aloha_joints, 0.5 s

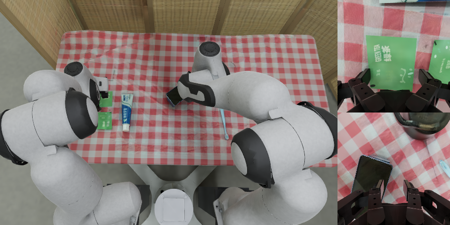R joints 21 16 -3 -131 2 147 5, 506 -83 96, 0 0 -100, -55 -83 0, 36. L joints 19 23 -1 -138 0 161 56, 466 397 11, 0 0 -100, -99 -12 0, 85. Camera 69 42 1092, 30 1 -95, 3 -100 0
[0.328, 0.404, -0.016, -2.413, 0.009, 2.819, 0.972, 1.00, 0.371, 0.280, -0.055, -2.286, 0.031, 2.564, 0.094, 0.42]

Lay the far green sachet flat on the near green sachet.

[0.321, 0.411, -0.010, -2.398, 0.014, 2.813, 0.963, 1.00, 0.243, 0.072, -0.055, -2.513, 0.011, 2.577, -0.459, 0.42]
